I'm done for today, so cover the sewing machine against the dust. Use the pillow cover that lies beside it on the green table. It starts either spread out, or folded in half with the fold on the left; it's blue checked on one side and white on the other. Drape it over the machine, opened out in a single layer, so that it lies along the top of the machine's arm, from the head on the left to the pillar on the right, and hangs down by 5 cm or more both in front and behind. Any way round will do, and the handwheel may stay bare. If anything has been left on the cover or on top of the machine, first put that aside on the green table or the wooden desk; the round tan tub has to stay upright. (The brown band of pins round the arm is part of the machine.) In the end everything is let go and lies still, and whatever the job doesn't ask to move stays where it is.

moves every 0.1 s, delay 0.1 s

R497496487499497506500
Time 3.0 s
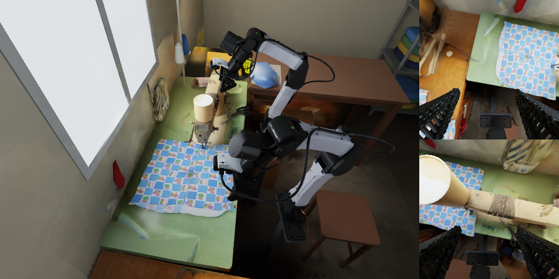C546 R513663487451587496493501600094 L513660353451587496501505600094

R494491474499495513500
R490487463498493519500
R488479460497493525500
R488479476498497521500
R484481479498498520500
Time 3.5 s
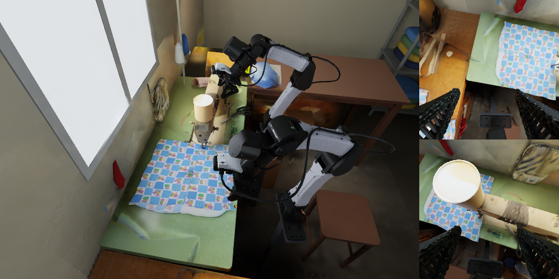C546 R513663476442580489483501599094 L513660353451587496501505600094

R481483481498499518500
R482486479498498518500
R486485488499500515500
R487483492499501515500
R488483493499501514500
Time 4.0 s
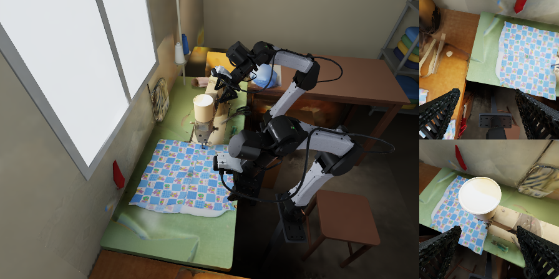C546 R508662467431570483477501597094 L513660353451587496501505600094

R489485491499501513500
R490486492499501512500
R491485493499501512500
R492485494499501512500
R492485494499501512500
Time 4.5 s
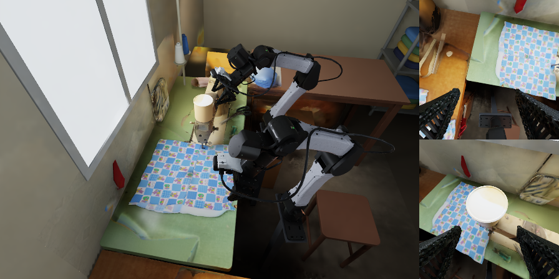C546 R505662463426565481475500597094 L513660353451587496501505600094

R492485495499501511500
R494485497499502510500
R495486500500502508500
R497486501500502507500
R497487502500502507500
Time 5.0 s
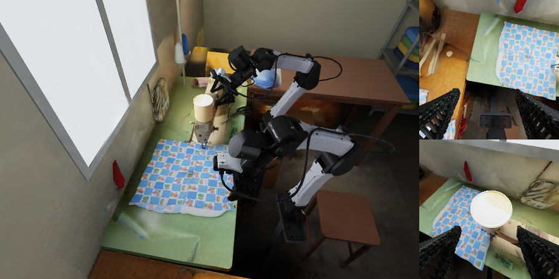C546 R504661461424562480474500597094 L513660353451587496501505600094

R498487502500502506500
R498487501500502506500
R498489501499502505500
R499492501499501504500
R499495501
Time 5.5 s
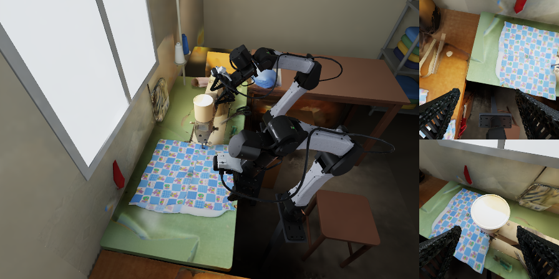C546 R503659462421558480475499597094 L513660353451587496501505600094

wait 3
R500502500
R500502500
hold
R500502500
R500502500
hold
hold
R493507499
R487513498
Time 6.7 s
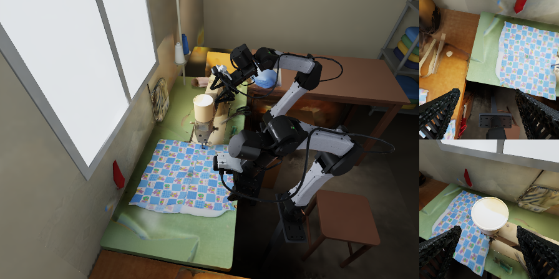C546 R503658462420557481475499597094 L513660353451587496501505600094

R481518497
R478520496
R477517495
R479512495
R482508496
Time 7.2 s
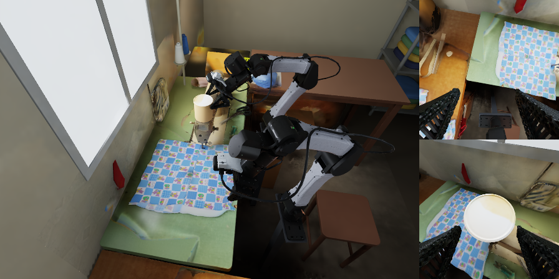C546 R498666461421559481476499597094 L513660353451587496501505600094

R487504497
R489504497
R489504497
R489507498
R489509498
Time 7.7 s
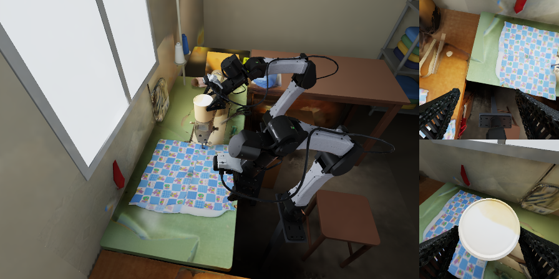C546 R494668460420557481476499597094 L513660353451587496501505600094

R490509497
R490508497
R493505497
R495503498
R496502498500499500460
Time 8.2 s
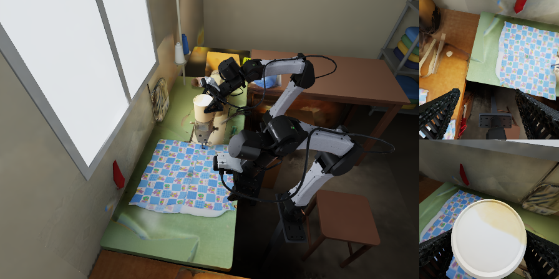C546 R491670460420557481476499597094 L513660353451587496501505600094

R496502499500500500460
R497503498500499499460
R497503499500499499460
R498503499500500499460
R500503498
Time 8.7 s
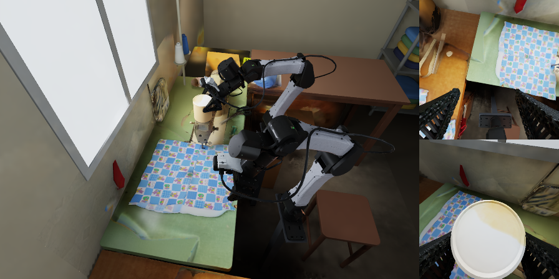C546 R490670459420556481476498597083 L513660353451587496501505600094

R501503499
R501503501
R501503500
R501503500
R501502500
R501502500
R501502499
R501502500
R501502501
R501502500
R502502500
R502502500
R502502501
R506489506
R510475513500502499490
R516474526500506499490
R518473535500510502490
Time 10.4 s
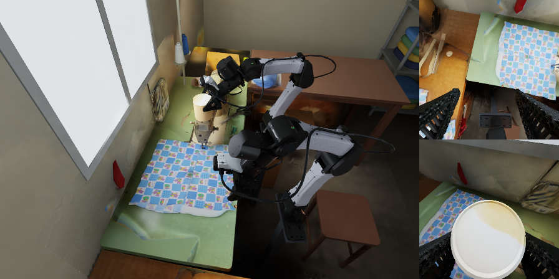C546 R492669463422561484479499598083 L513660353451587496501505600094

R518475536500511505490
R519473537500511508490
R520473539500512509490
R519475542501513509490
R514478529501508509490
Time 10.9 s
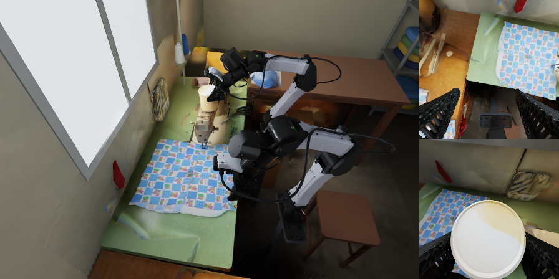C546 R498667478422563497496499600083 L513660353451587496501505600094

R514482528501508508490
R514484531502508507490
R517485538502510507490
R513485526502506508490
R513485523503505508490
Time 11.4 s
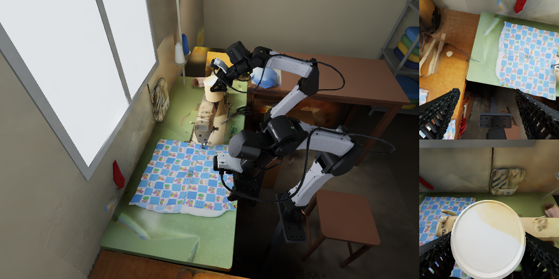C546 R504666495423563513517500599083 L513660353451587496501505600094

R514485526503505508490
R516484534503508508490
R512484525504505508490
R512485522505504507490
R512487524505504507490
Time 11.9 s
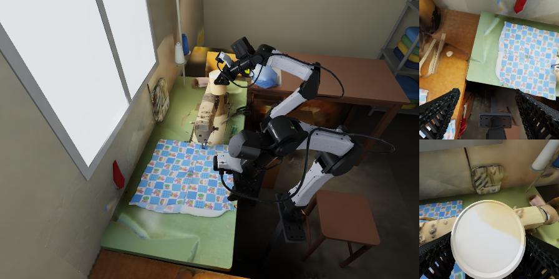C546 R509667507426563523530500595083 L513660353451587496501505600094

R516487534505507507490
R512486524505504507490
R510485522506502508490
R510487524506502507490
R513489533506504507490
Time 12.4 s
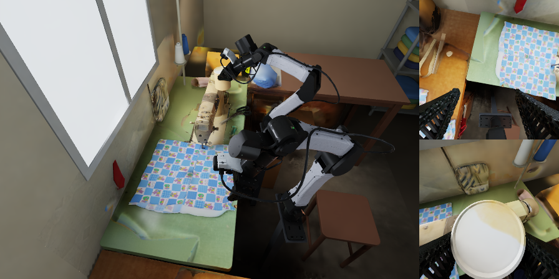C546 R516668520430564532543501590083 L513660353451587496501505600094

R507486525507502507490
R505488525507501507490
R505489529508502507490
R509490538508505507490
R503486531510502507490
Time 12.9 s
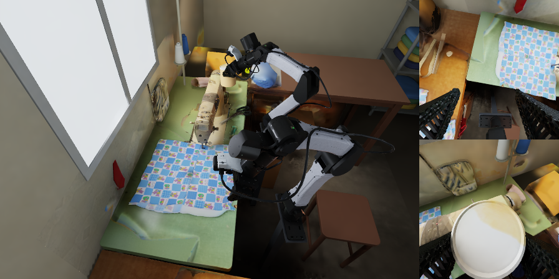C546 R523671531435565539553503584083 L513660353451587496501505600094

R502484531511501507490
R503484534511502507490
R508486541511505507490
R504485533511503507490
R503484533512502507490
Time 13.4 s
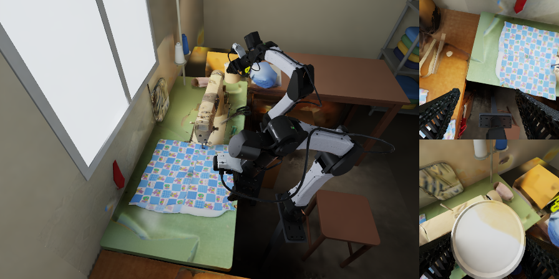C546 R530675545441566547565503576083 L513660353451587496501505600094

R504484536512503506490
R508487543512505506490
R509493545512507505490
R508495545513506505490
R507496542513506505490
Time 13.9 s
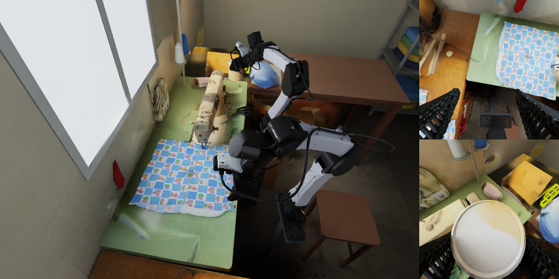C546 R535679556446566553572503569083 L513660353451587496501505600094

R507501541513504505490
R506505539513503504490
R505506537513501504490
R502509535513500504490
R501510534514499504490
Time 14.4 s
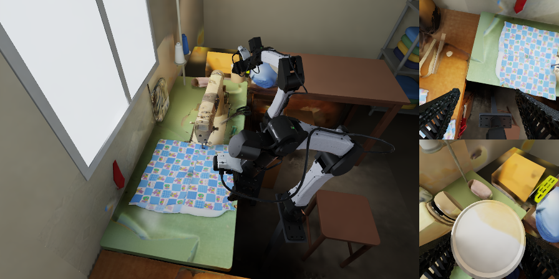C546 R540692568452567557579504561083 L513660353451587496501505600094

R500512533515499504490
R497500527515498504490
R497499527516498504490
R497499530516498505490
R500509532515499504490
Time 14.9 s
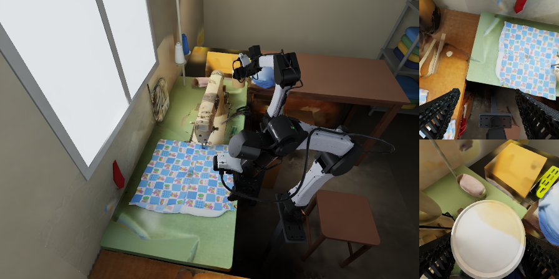C546 R542704574454567559581504559083 L513660353451587496501505600094

R499503526513498504490
R498503525514498504490
R496499526515498504490
R496500525515498504490
R497502521513497503490
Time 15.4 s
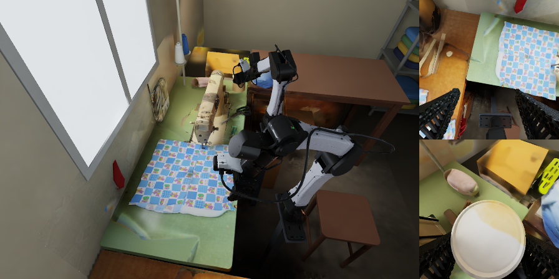C546 R544718580456566560582503557083 L513660353451587496501505600094

R496497518514497503490
R496493517514497504490
R495490515514496503490
R495488514513496503490
R494486513513496503490
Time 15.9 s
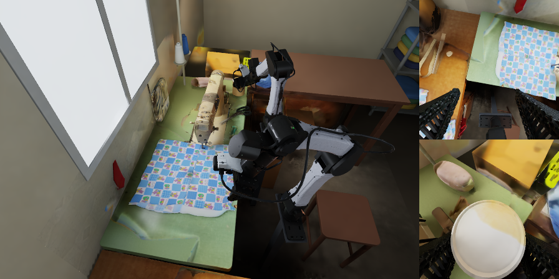C546 R545724582456566561583503556083 L513660353451587496501505600094

R494487512512496503490
R495490510511496503490
R495492508510496502490
R496495506509497502490
R496495505508497502490
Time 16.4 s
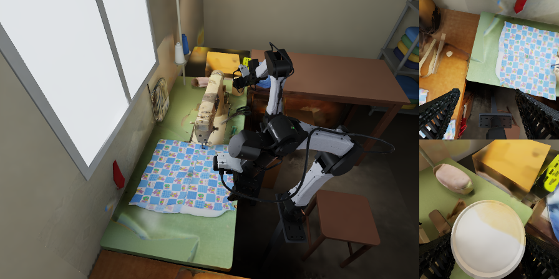C546 R544725584455562564582502557083 L513660353451587496501505600094

R497494504507497502490
R497494503506497501490
R497494502505497501490
R497494502505497501490
R497494502505497501490
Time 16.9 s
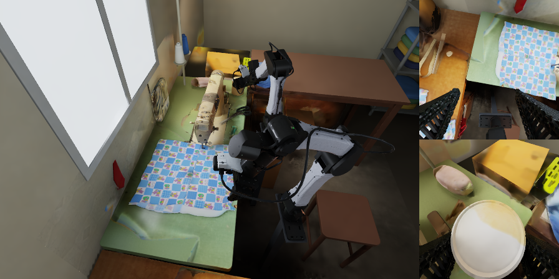C546 R544725585454561565582501557083 L513660353451587496501505600094

R497494502505497501490
R497494503505497501490
R498494503504498501490
R498493503503499501490
R499493503
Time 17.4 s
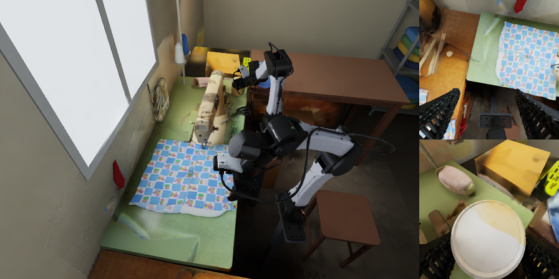C546 R543725584452559565581500559083 L513660353451587496501505600094

R500494503
R500494503
R500495503
R500496502
R500496502
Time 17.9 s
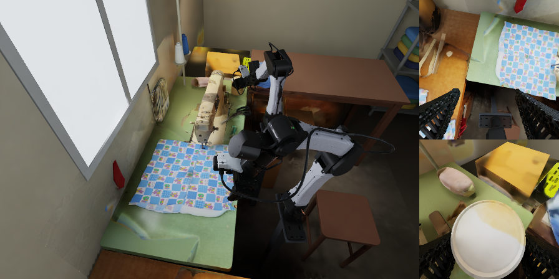C546 R543724585452558566581500559083 L513660353451587496501505600094

R500496502
R500497501
R500497501
R500497501
R500497501
R500497501
R500497501
R500497501
R500497501
R500498501
R500499501
R500499501501500500514
R500499501501500500512
R500499501501500500511
hold
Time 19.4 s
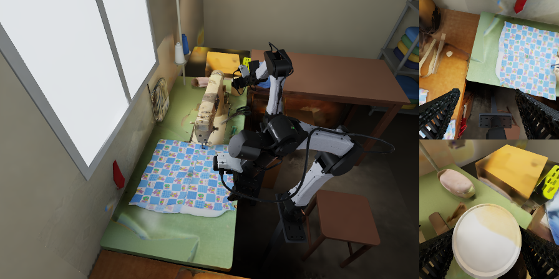C546 R543724586452556567581499559093 L513660353451587496501505600094

R501503498
R501504498
R506492490
R512480482
R512480480
R512483471496499499500
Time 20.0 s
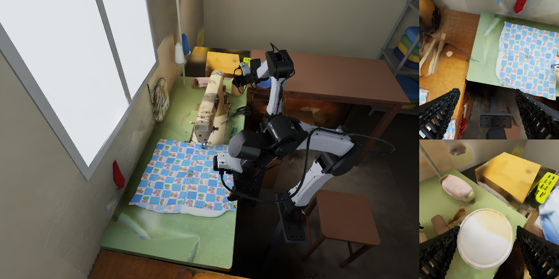C546 R545714586452551571581496558093 L513660353451587496501505600094

R511493464492499498500
R509505464489499498500
R506505459487497496500
R503507454485495495500
R502511453484494494500
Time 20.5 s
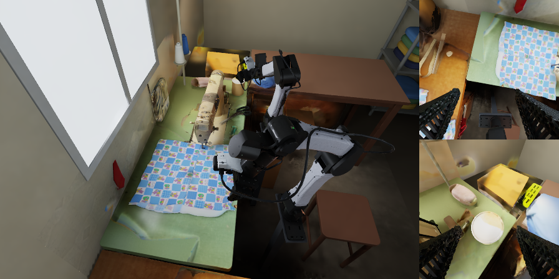C546 R548705578452551572581495558093 L513660353451587496501505600094

R499512449483493493500
R496516445482492492500
R494516440480491491500
R493516452483492493500
R494516452484493492500
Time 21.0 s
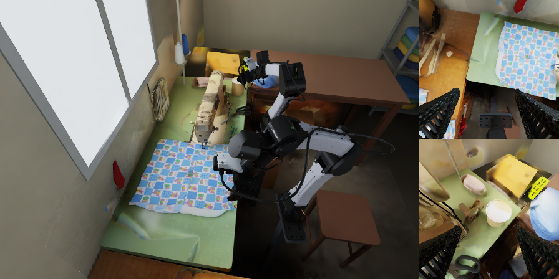C546 R548701563451560563577496564093 L513660353451587496501505600094

R495514452484493491500
R493510445484492490500
R497508456487494491500
R499509456488494490463
R500511454488493489463
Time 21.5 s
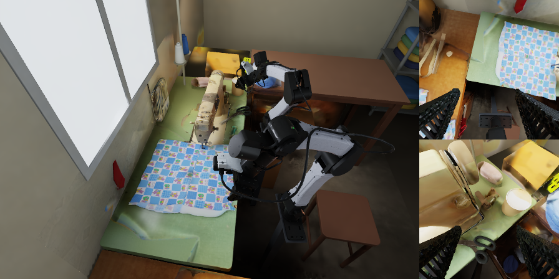C546 R544701546448569550569499573077 L513660353451587496501505600094

R498510447488491488479
R501509457490493489500
R503511457490494489500 L499512502499502498460
R503512455490493488500 L498524504499504495460
R501512448489491488500 L497534506498505493477
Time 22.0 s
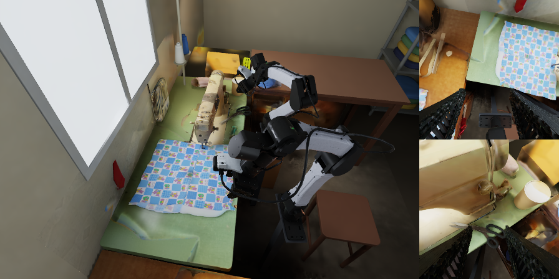C546 R541701531448576539559499581057 L513664353454589497501504600055

R504512458490494489500 L496524505498505496500
R506513459490495488500 L494522505497506498500
R506514456490495487500 L493524504496506498500
R503513449490493487500 L493532506496508496500
R507511461491497489500 L494523505496506498500
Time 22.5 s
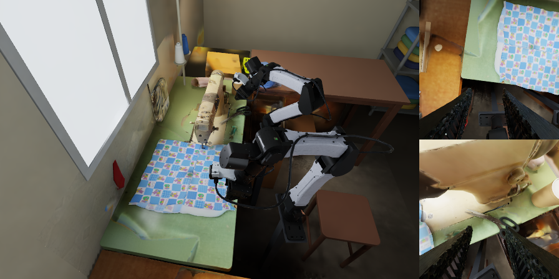C546 R537702515448581526544499590057 L513677356463593499507504600053

R510511463492498488500 L493523504496506498500
R510512461492498487500 L492526504496507497500
R507511452492495486500 L493534505496508495500
R510509465493498487500 L494528504497506496500
R512510469495500487500 L493529504497506495500
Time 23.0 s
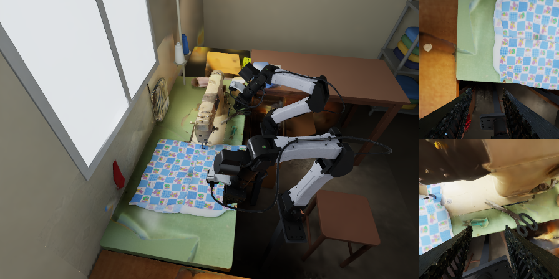C546 R535703498451586513530503595057 L512687358469595500514505599053

R511511468496500487500 L492531505497507495500
R508512458495497486500 L493537506497508493500
R511511472497501487500 L495530505497507494500
R512511476499504487500 L495530504497506495500
R510513474500506487500 L494531505497507495500
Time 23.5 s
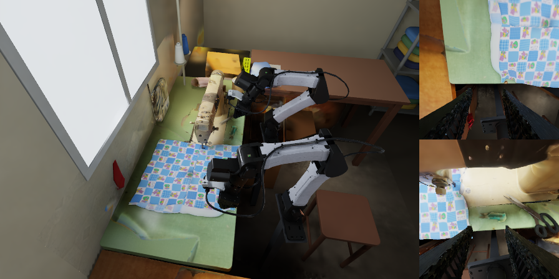C546 R534705484455589505523507597057 L511698360475597500520506598053

R508514465501503487500 L495538506497508493500
R509511479502506489500 L496530504497507494500
R508511482503508490500 L497528503497506496500
R506511480504508490500 L497526503497505497500
R504513470504504490500 L498532505498505496500
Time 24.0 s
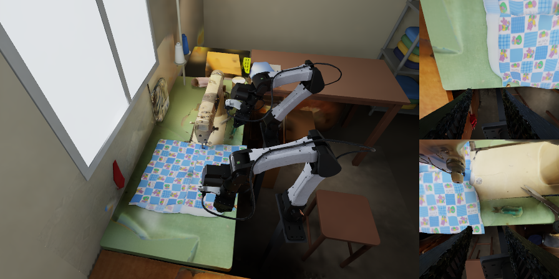C546 R534709469464593500519508598057 L509708362480598499526506596053

R503509482505505493500 L499527504498504496500
R500510482505506494500 L499525503498503497500
R498509478505505495500 L498523502498502499500
R497509471505502495500 L498526502
R497508480505503496500 L500523502
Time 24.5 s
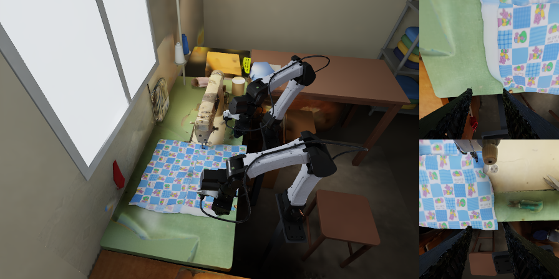C546 R534713457472596499517506598057 L509716363482598499528506596053

R497507486505504497500 L500516502
R498506489505504497500 L500509501
R499507488506503496500 L501506501
R500507490506502496500 L503507501499501497500
R501506494506502497500 L505507501499501497500
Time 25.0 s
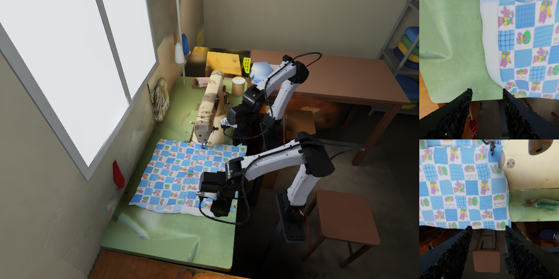C546 R533715447475597498517506598057 L508720363481598499528507596053

R501505497506502497500 L505507501499501497500
R502505498506502497500 L505506501499501497500
R502506498506501497500 L503504500
R503506498506501496500 L502502500
R503506498507501496500 L502501500
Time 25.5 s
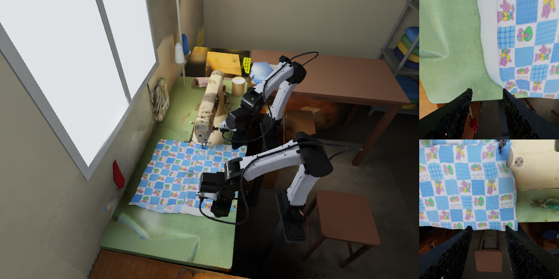C546 R532716443476597497517507598057 L508721363483599498529507595053

R503505501507501496500
R505505503506501497500
R505505507506501497500
R506505507506501497500
R506505507507501497500
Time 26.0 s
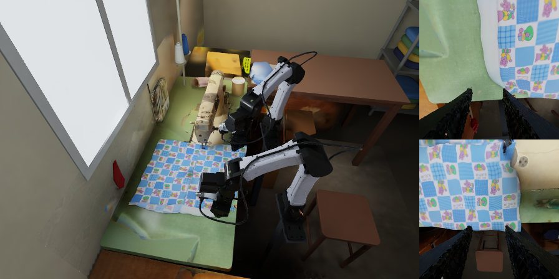C546 R531716441476597497517507598057 L508721363483599498529507595053

R507505508507501497500
R506505508507501497500
R504503508506501498500
R504501508505501498500
R504500506503500498500
